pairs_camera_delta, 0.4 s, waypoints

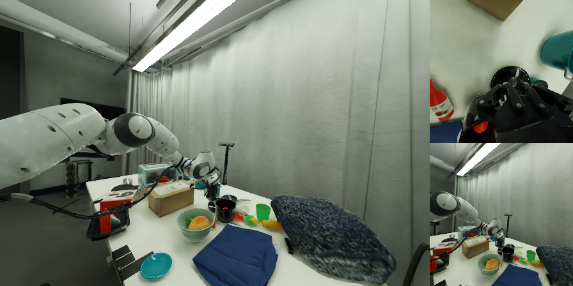R -7 375 859, 14 95 28, 38 -31 87, 22. Camera 449, 3 -100 -4

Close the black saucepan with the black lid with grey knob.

position x=+0 y=-4 z=+2 rotation rx=-0.2 ry=+0.1 rz=-0.1 grip=-21
